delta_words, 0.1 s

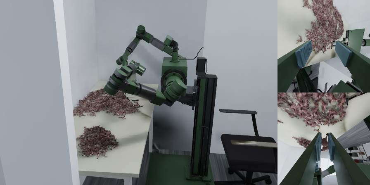R -89 667 1843, 8 77 -64, 99 3 15, 14. L -104 578 1678, -21 73 65, 0 -66 75, 54. Camera 811, 0 34 94, 100 0 0

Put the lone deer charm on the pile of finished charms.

R left 10 down 1 near 28 tipnear 4 cw 1 tipright 1 close 14 L right 7 down 27 away 46 tipaway 3 cw 2 tipright 7 close 5
